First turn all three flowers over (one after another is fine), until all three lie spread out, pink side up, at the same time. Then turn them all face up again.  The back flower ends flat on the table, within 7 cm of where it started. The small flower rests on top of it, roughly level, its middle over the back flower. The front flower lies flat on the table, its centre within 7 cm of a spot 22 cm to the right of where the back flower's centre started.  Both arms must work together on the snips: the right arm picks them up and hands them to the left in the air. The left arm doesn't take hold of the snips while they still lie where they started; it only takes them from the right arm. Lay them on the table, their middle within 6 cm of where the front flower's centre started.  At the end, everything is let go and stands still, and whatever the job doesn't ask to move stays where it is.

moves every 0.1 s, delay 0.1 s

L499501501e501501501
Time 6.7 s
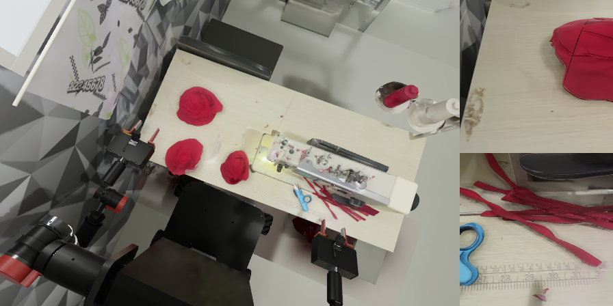C582 R597729214529563572592501461070e563709096 L420728310538538585591501459070e363714183

L496504503498498501500e503502502
L494507505496496502500e507505506
L491511508495495502500e511506508
L489514509494494502500e514508510
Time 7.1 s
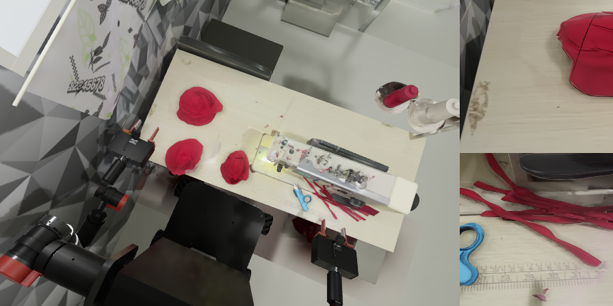C582 R597729214529563572592501461070e563709096 L418730311534541584593501462070e365716185

L488515509492492502500e518509512
L487517509490491502500e521510516
L487518508489491502500e524510518
L489518505488491502500e526510520
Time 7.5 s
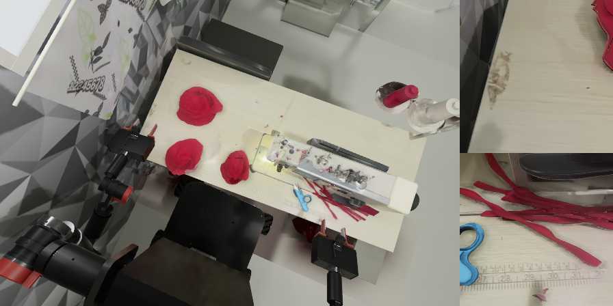C582 R597729214529563572592501461070e563709096 L414738315523553581596500473070e374720191

L491518502487490502500e528509522
L494517499485490501500e531507524
L497516495484491500500e532506526
L501513491484492499500e532503525
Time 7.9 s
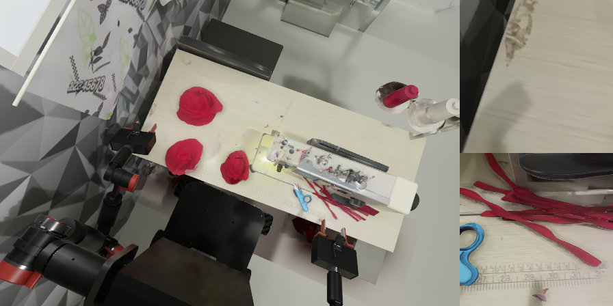C582 R597729214529563572592501461070e563709096 L411746315511570570599497487070e387723201

L505511487483493499500e533501526
L510507484483494498500e533498527
L513504480482495497500e532496526
L516500477482496497500e532494526
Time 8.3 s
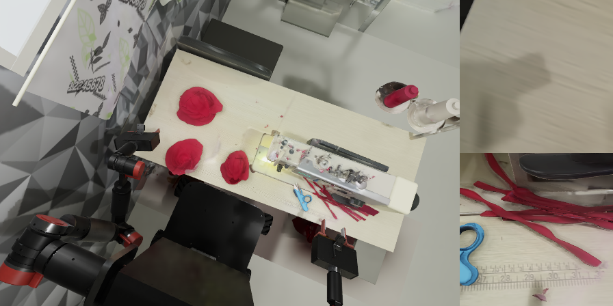C582 R597729214529563572592501461070e563709096 L414750309506586550600494498070e401723212

L518496476483497497500e531492524
L518493474484498497500e528490522
L519489474485500497500e526489520
L518487474486501498500e524488519
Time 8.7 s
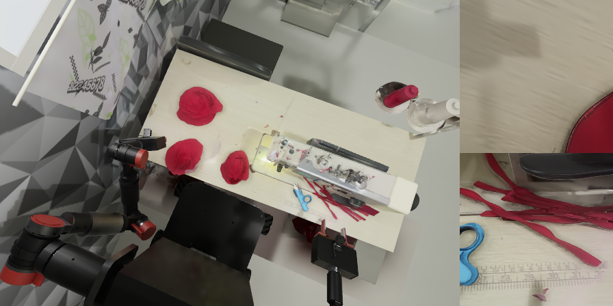C582 R597729214529563572592501461070e563709096 L422748298510596527599489503070e414719222

L517486476487501498500e522488517
L514486478488501498500e519489515
L512487481490501498500e515490512
L509489484493501499500e512492508
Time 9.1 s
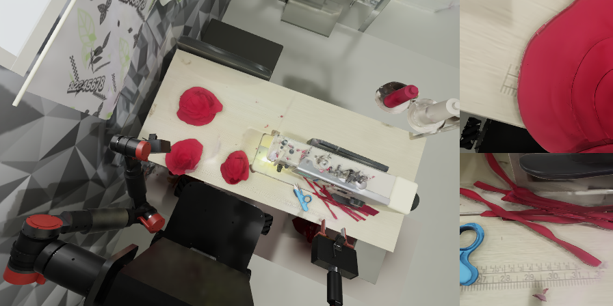C582 R597729214529563572592501461070e563709096 L429742287513599508599487503070e423714229

L506492488495501499500e508494506
L502496493496500499500e504497504
L500499498e501499502
hold
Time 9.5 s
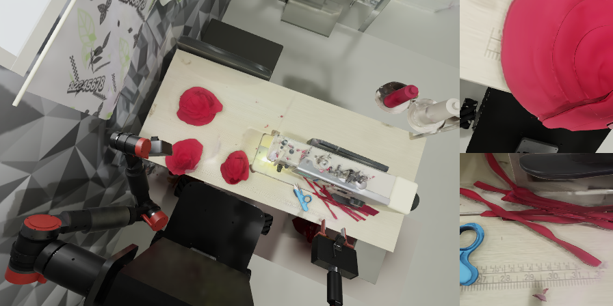C582 R597729214529563572592501461070e563709096 L432739283514599501599485503070e426712231

hold
hold
hold
L496512497500500501473
L494521495500500501473
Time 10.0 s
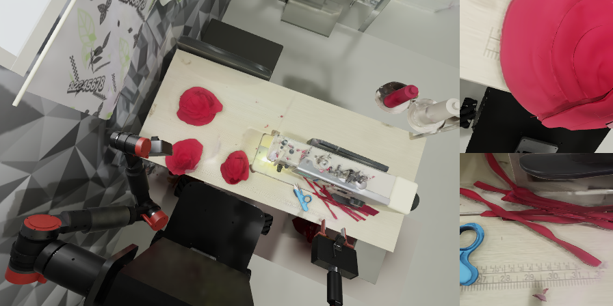C582 R597729214529563572592501461070e563709096 L432740283514599501599485503066e426712231

L494520495500500500483
L496511497500500500494
L498509499500500500486
L498512499500500500487
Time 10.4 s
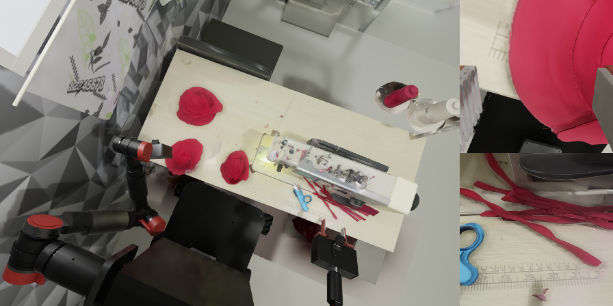C582 R597729214529563572592501461070e563709096 L430747282514599501599486503042e423715225

L498511498500500500494
L499508499
L499507500
L499506500e492504499
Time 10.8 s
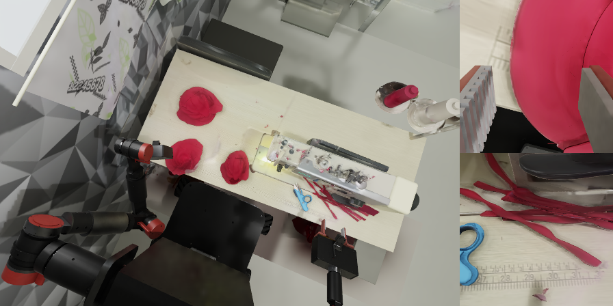C582 R597729214529563572592501461070e563709096 L430751281515599501599485503034e422716223

L499505499e491504500
L499505499
L499505499
L499505500
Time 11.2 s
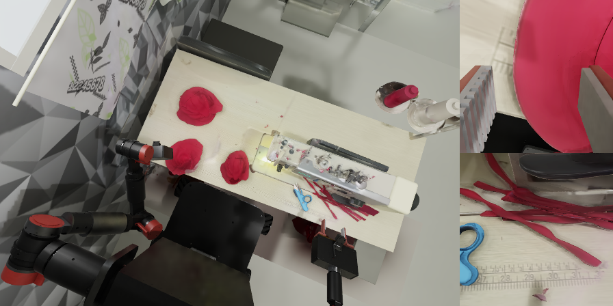C582 R597729214529563572592501461070e563709096 L429753281515599501599485503034e419717222

L499503500
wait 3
L500501500
L501502501499500500500
L500503501
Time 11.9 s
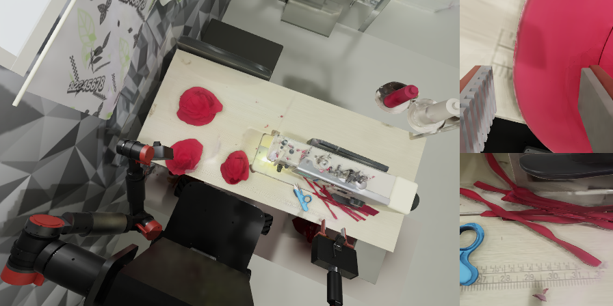C582 R597729214529563572592501461070e563709096 L429754281514599501599486503034e419717221

L500503500
L500504500
L500504500
L500504500
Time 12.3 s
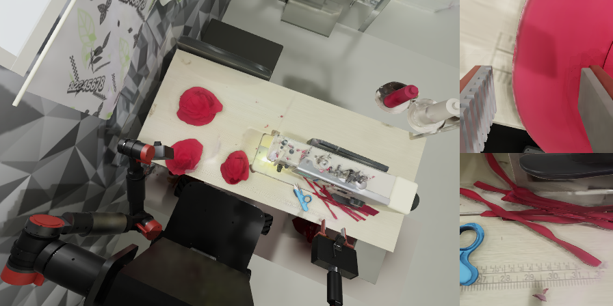C582 R597729214529563572592501461070e563709096 L430755281515599501599485503034e419717221

L500504500
L500504500
L500504500
L500503500
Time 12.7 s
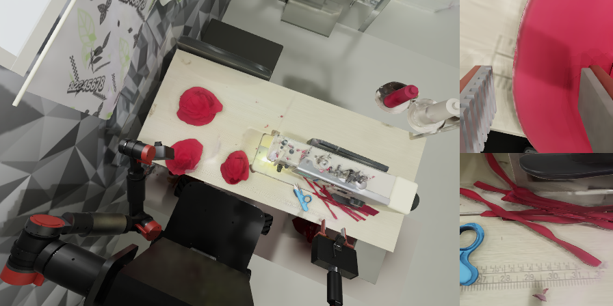C582 R597729214529563572592501461070e563709096 L430757281515599501599485503034e418718220

L500503499
L500504500
L500504500
L500504500
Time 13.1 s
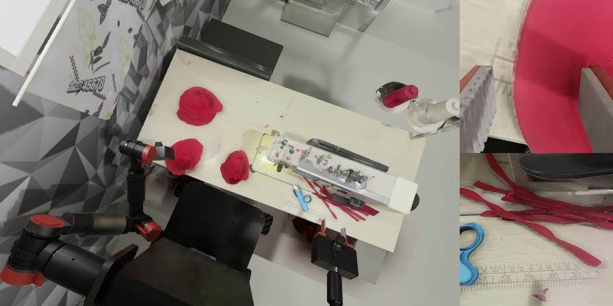C582 R597729214529563572592501461070e563709096 L430759281515599501599485503034e418718220

L500504500
L500503500
L500503500
L500504500
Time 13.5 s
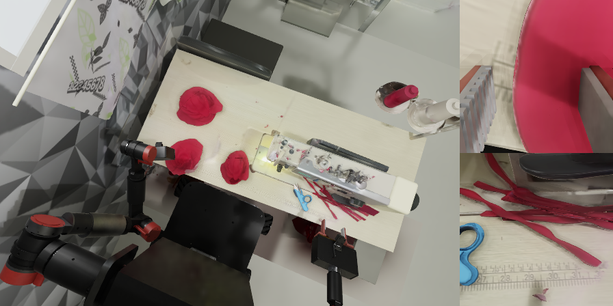C582 R597729214529563572592501461070e563709096 L430760281515599501599485503034e417718219

L500504500
L500500500
L500500500
L500500500
L500499500
L499499499
L499498499
hold
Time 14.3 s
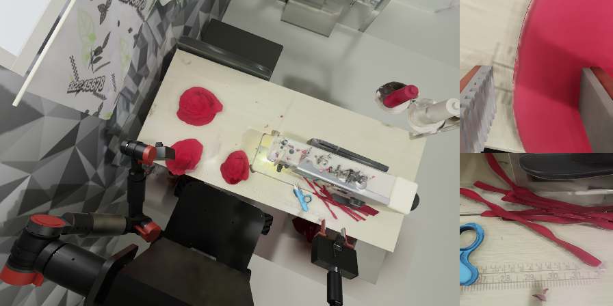C582 R597729214529563572592501461070e563709096 L430760281515599500599485503034e417718219

hold
L501500498
L501499497
L501498497
L501499499500501500467
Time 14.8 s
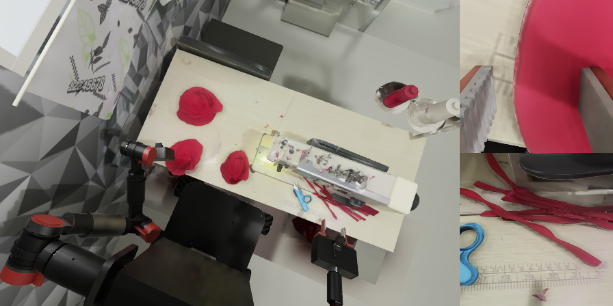C582 R597729214529563572592501461070e563709096 L430760280515599500599485503034e417718218

L500500500500501500467
L500500500500500500477
L500500500500500500489
L500500500500500500492
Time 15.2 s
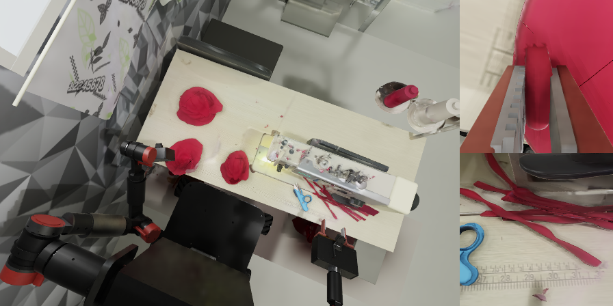C582 R597729214529563572592501461070e563709096 L430760280515599500599485503009e417718218

L500500500500500500492
L500500500500500500492
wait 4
L511485508500508500492
L522469516501516500492
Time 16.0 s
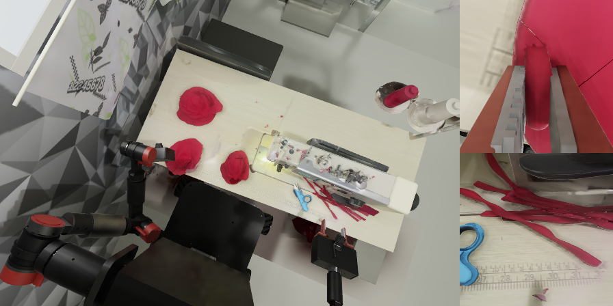C582 R597729214529563572592501461070e563709096 L430758280514599499599486500009e418718220

L525463520501517500492
L525464519500517500492
L524464521501518500492
L521464521501518500492
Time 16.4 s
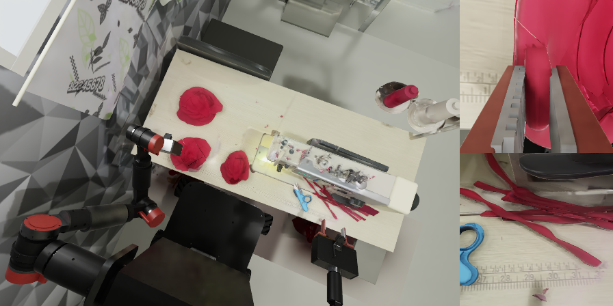C582 R597729214529563572592501461070e563709096 L441744288514599496596486474009e423713236

L506473521501513501492
L491481522502508501492
L484488518502505501492
L483492516501503502492
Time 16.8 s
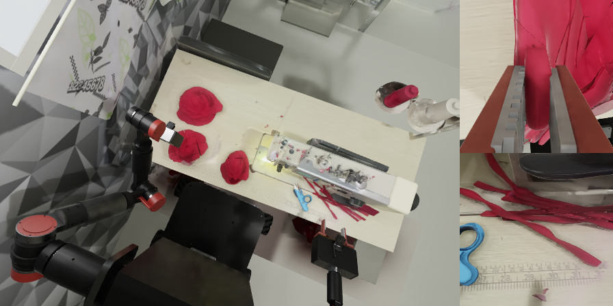C582 R597729214529563572592501461070e563709096 L442733297511599496589488457009e424707250

L482493515501503502492
L482492516501504502492
L482493515501503502492
L482493515502503502492
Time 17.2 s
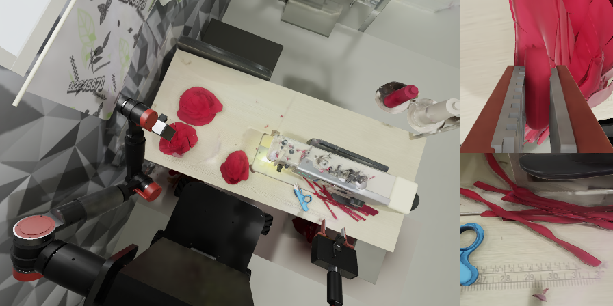C582 R597729214529563572592501461070e563709096 L434730303508600497587491452009e419705257

L482493515501504502492
L482493515501503502492
L482492515501503502492
L482492515501504501492
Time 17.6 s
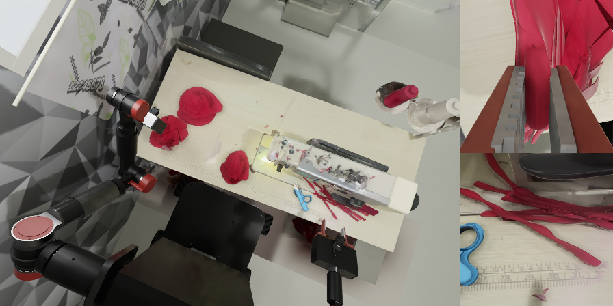C582 R597729214529563572592501461070e563709096 L426728309505600498585495447009e414703263

L482493515501503501492
L482493515501503502492e492493511
L482492515502503502492e492493511
L482492515502503502492
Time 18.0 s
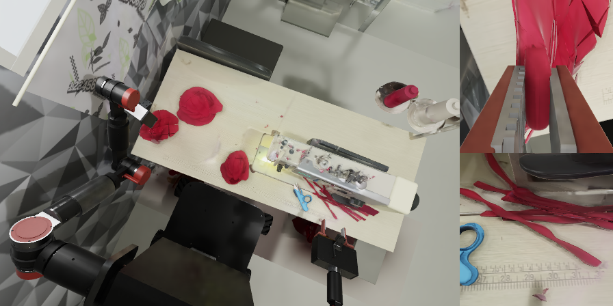C582 R597729214529563572592501461070e563709096 L418725316503600499582497442009e409700268

L492490508502503504492
L502487500503502505492
L514490490504501505492
L523494483505500506492
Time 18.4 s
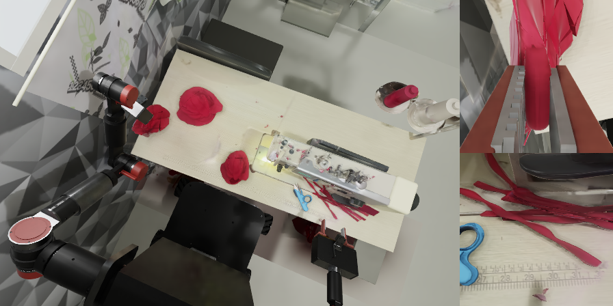C582 R597729214529563572592501461070e563709096 L416720318496600503580505440009e408698271

L526499480503500504492
L527503479
L525503481
L525505482
